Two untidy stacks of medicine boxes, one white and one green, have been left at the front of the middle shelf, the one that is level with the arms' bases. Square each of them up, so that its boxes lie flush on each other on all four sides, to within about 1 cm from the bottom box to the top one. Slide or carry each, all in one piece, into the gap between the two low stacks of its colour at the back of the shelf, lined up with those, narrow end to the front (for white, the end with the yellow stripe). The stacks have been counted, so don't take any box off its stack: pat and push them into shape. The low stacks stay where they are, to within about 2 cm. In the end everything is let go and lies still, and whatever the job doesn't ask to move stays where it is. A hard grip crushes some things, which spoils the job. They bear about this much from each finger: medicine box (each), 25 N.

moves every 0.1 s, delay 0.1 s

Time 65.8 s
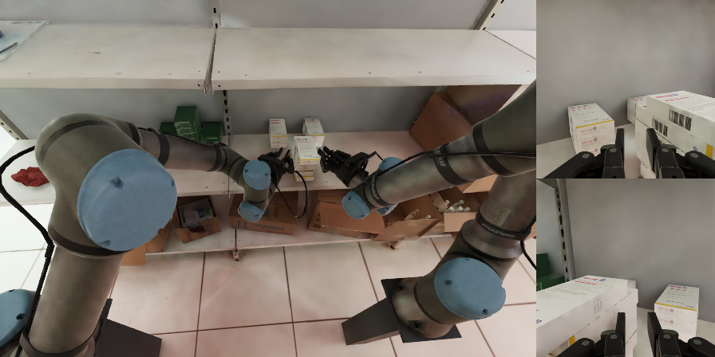C551 R560661425447504585585502553025 L524660422541504591591499459025

R502504485 L494501485
R501503486497500500500 L494500485497500499500
R502503485 L494501485
R502502485497500500500 L494500485497500500500
R502504485 L493501484
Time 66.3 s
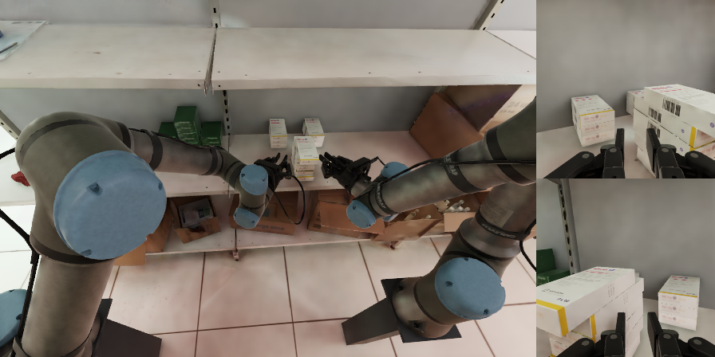C551 R561663418447507585585504553025 L522662415541508591591497459025

R501503485497500500500 L493500484497500500500
R502504485 L493501484
R502503485497500500500 L494500485497500499500
R502504486 L494500485
R501501491 L496499490
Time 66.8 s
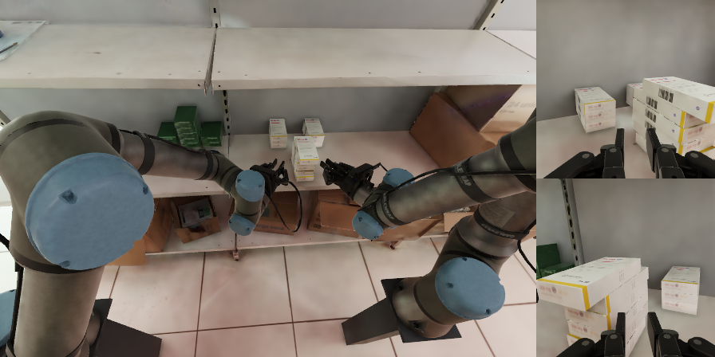C551 R561665412447511584585506552025 L519662409541511591591494460025

R501502492499500500500 L496500491499500500500
R501501492498500500500 L497500491
R501502489 L496500489498500500500
R502501490498500500500 L496500490
R502502491 L496499491498500500500
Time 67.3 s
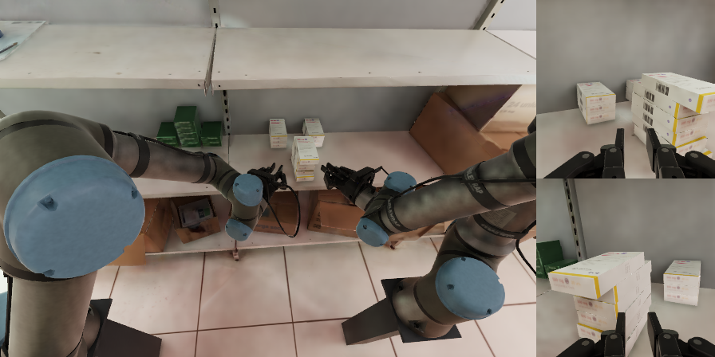C551 R561666408447513584585507552025 L517663404541513590591494460025

R501502493 L496500491
R501502493499500499500 L497499492
R501501494 L497500493499500499500
R501501494 L498498494
R501501495499500500500 L498499495
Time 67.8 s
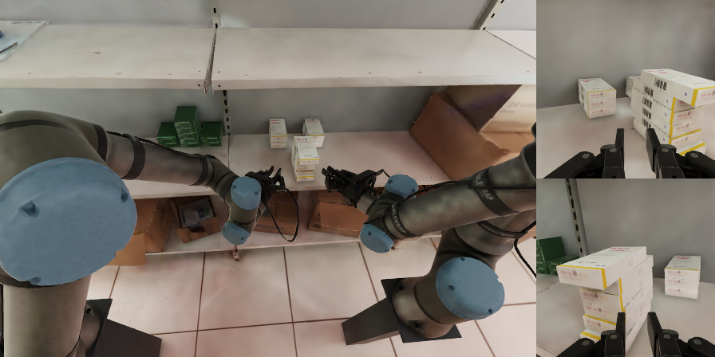C551 R562667405447515584585507552025 L515664401541515590591492460025

R501500495 L498499495
R501500496 L498499496499500500500
R500501496 L498498496
R500500497 L499499496
R501501496499500500500 L499498496
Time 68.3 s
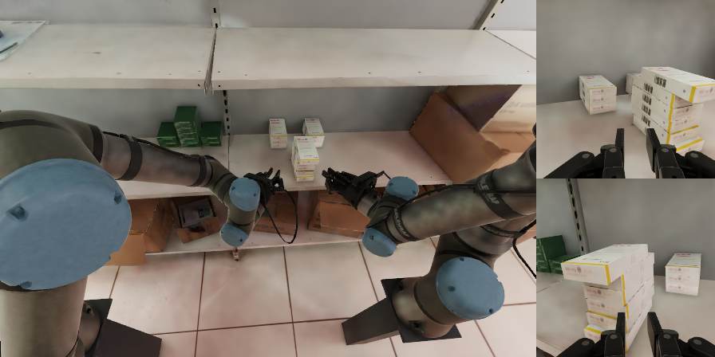C551 R562667403447515584585508552025 L515664399541516590591492460025

R501500497 L499499497
R501500497 L499499497
R501500497 L499499497
R501501497 L499499497499500500500
R500500497 L499498497
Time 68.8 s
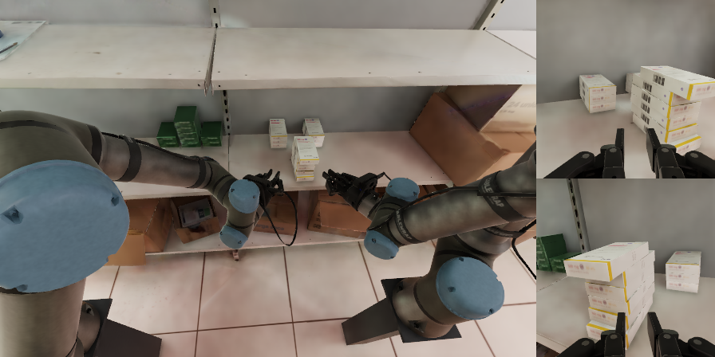C551 R562668402447516584585508552025 L514664398541516590591492460025

R500500498 L499498497
R501500497499500500500 L499498497
R501500498 L499499497
R501500497 L499499497
R500501498 L499498498
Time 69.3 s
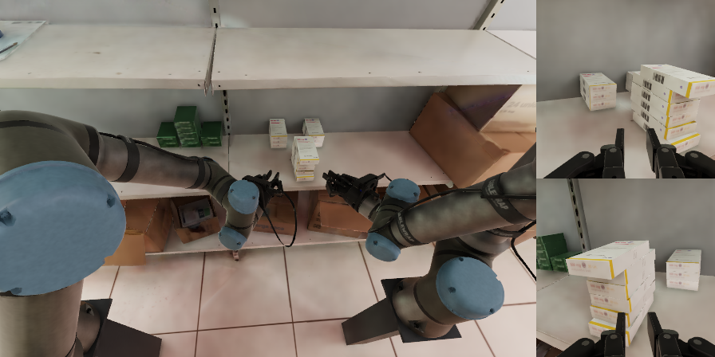C551 R562668401447517583585508552025 L514664397541517590591492460025

L499498499
L500498499
hold
hold
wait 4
R498504497500504500500 L494500499499500500540
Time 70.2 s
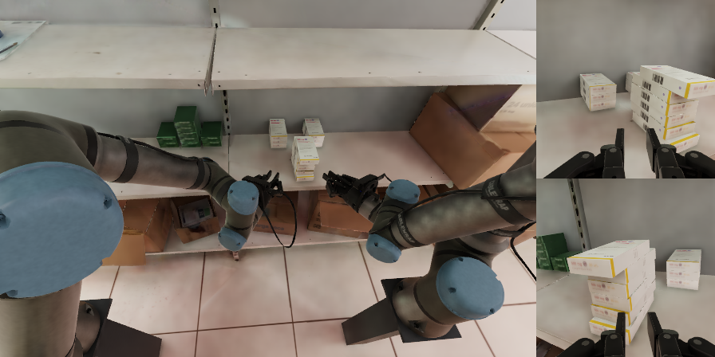C551 R562668400448517584585509551025 L514664396541517590591492460025

R496509495500508499500 L489500498499500500540
R495511494500508499500 L488500497499500500540
R494510496500508498500 L489500497500500500540
R492510496500508498500 L489500497500500500535
R491508497500508498500 L489500498500500500522
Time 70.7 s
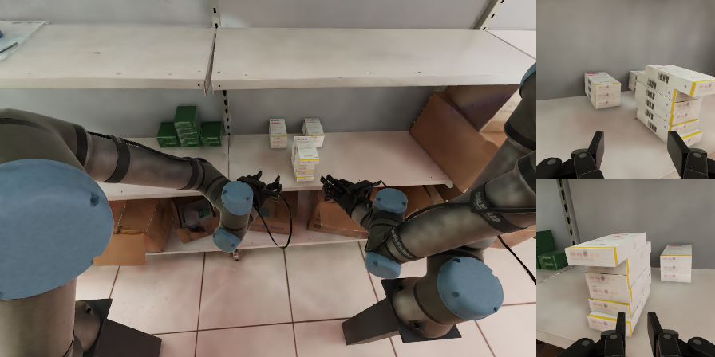C551 R560672398458518589591507541025 L509664395541517590591491460079

R490508498500508499500 L489500498500500500508
R489508499500509498500 L488500498
R488508498500508498500 L488500498
R489507499500508498500 L489500497
R488507500500509499500 L488500497
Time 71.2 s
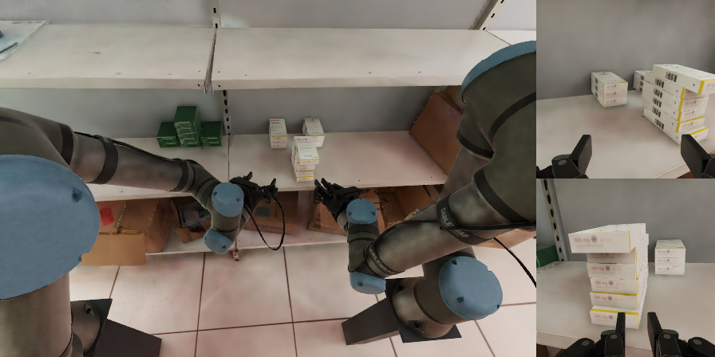C551 R556676398470519594596504529025 L504664394541517590591491460087

R489507500500508499500 L489500497
R489507501500508498500 L488500498
R489507502500508498500 L488500498
R487506503500508498500 L488500498
R489505504500508499500 L489500497
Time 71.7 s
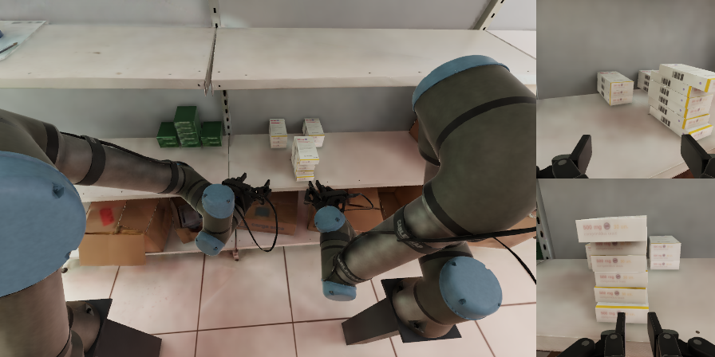C551 R550679398484519597599502516025 L498664393541517590591491460087

R489506506500509498500 L488500497
R490505506501508499500 L489500498
R492504509501504499500 L489500498
R494503512 L488500497
R494503512 L489500497
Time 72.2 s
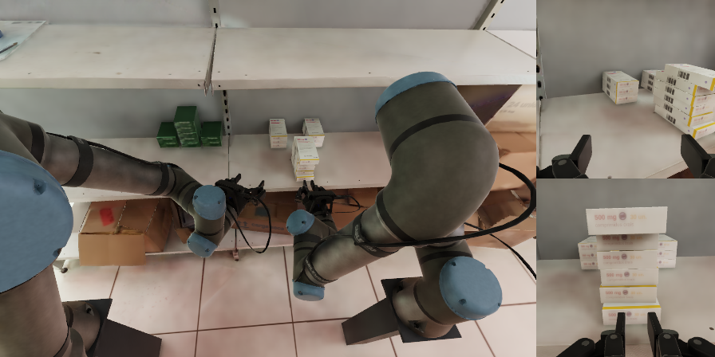C551 R546681402493519598600500507025 L493664391541517590591491460087

R496501512 L494500499
R497499514
R498499517
R498499517
R499499517
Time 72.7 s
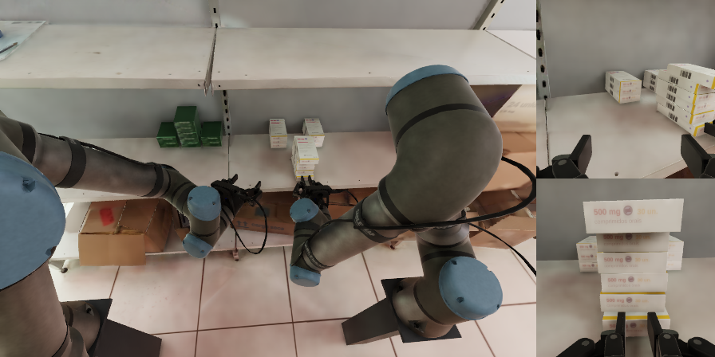C551 R545681408493519598600500507025 L492664391541517590591491460087

R498499517
R498499517
R498499517
R499499512
R498499512
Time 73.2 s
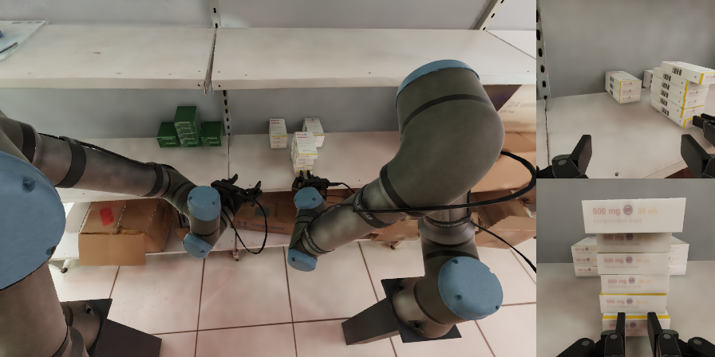C551 R545681415493519598600500507025 L492664391541517590591491460087

R498499513
R498499517
R499500517
R499500517
R499501517
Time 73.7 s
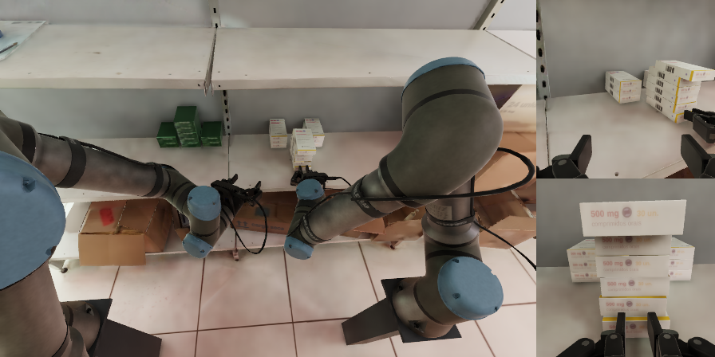C551 R544681421493519598600500507025 L492664391541517590591491460087

R499500517
R499501517
R499500511
R499501511
R499500513
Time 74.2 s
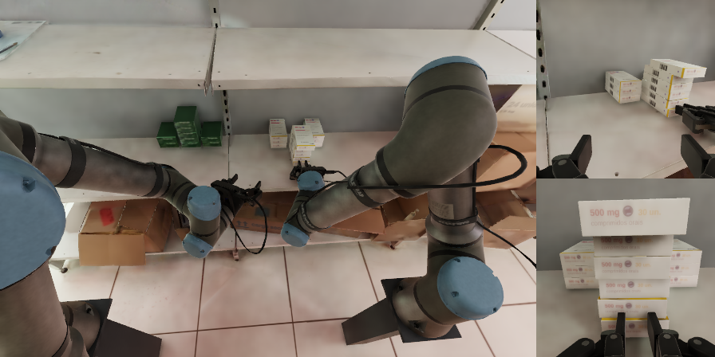C551 R544681428493519598600500507025 L492664391541517590591491460087

R499500518
R499500518
R499501517
R499501517
R498500517
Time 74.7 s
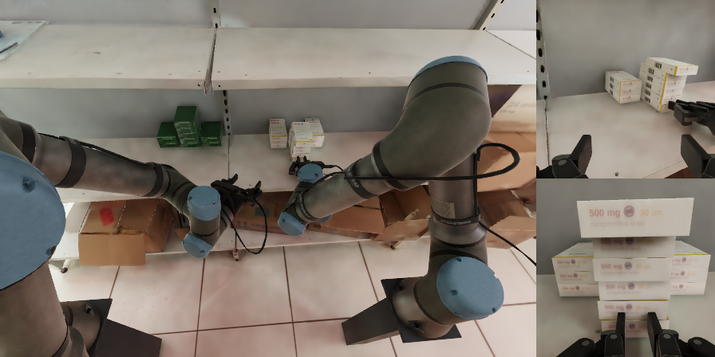C551 R543681436493519598600500507025 L492664391541517590591491460087

R499500517
R499500511
R500501510
R499501510
R499501513
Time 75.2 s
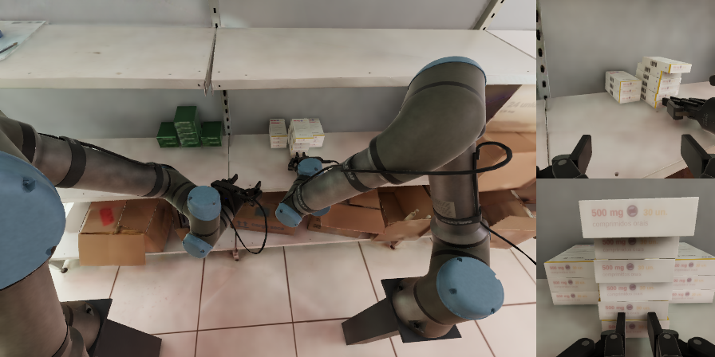C551 R543681441493519598600500507025 L492664391541517590591491460087

R499500512
R500500511
R500500509
R500501508
R500501508
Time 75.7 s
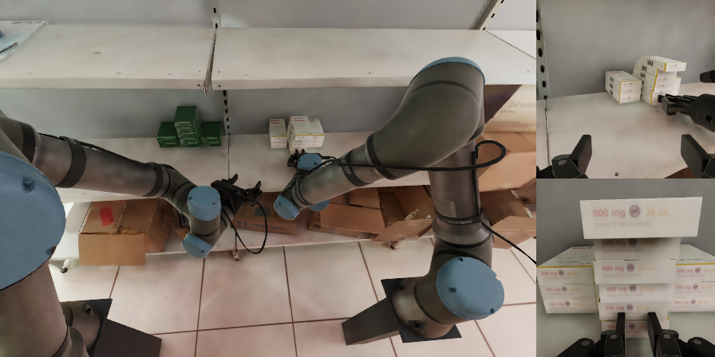C551 R542681445493519598600500507025 L492664391541517590591491460087

R500501507
R500500506
R500500506
R500500506
R500501505
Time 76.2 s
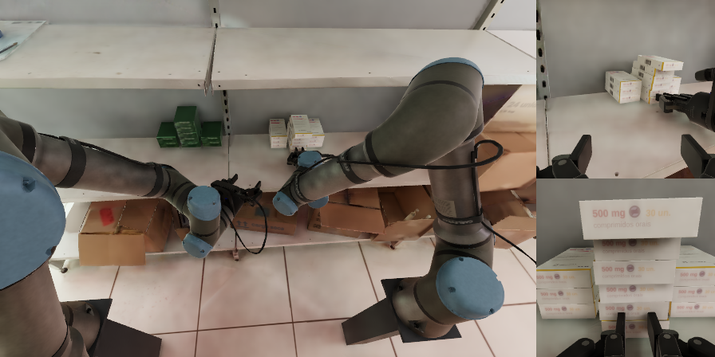C551 R542681448493519598600500507025 L492664391541517590591491460087

R500501504
R500501504
R500500504
R500500504
R500500504
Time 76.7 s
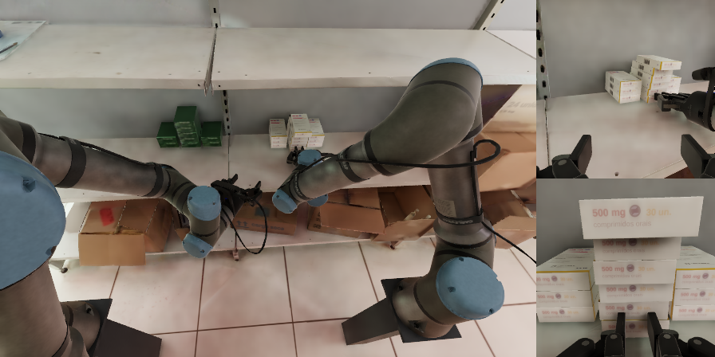C551 R542681449493519598600500507025 L492664391541517590591491460087

R500501504
R500501504
R500501503
R500500503
R500500503
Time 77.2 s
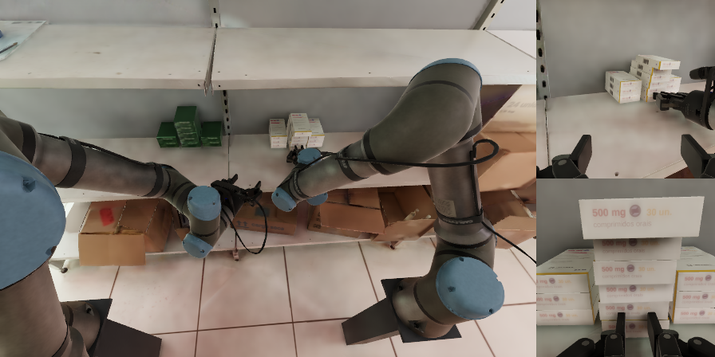C551 R542681450493519598600500507025 L492664391541517590591491460087

R500500504
R500501504
R501501503
hold
hold
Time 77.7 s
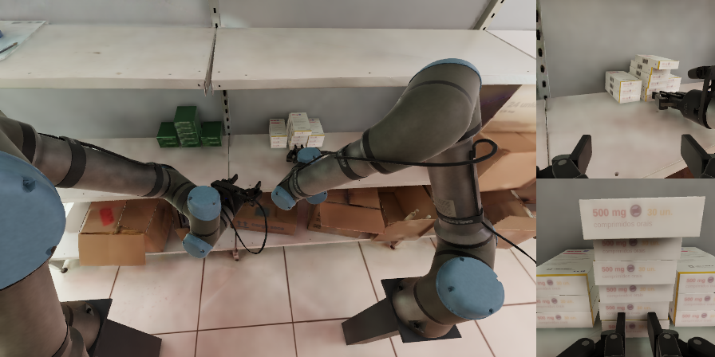C551 R542681451493519598600500507025 L492664391541517590591491460087

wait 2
R500501505
R499501510
R499500510
R499500506
hold
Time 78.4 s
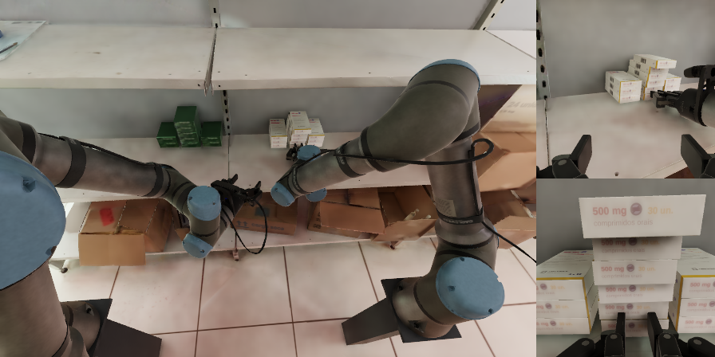C551 R542681454493519598600500507025 L492664391541517590591491460087

hold
R501500494
R501499488
R501498483
R500496484
R501497484
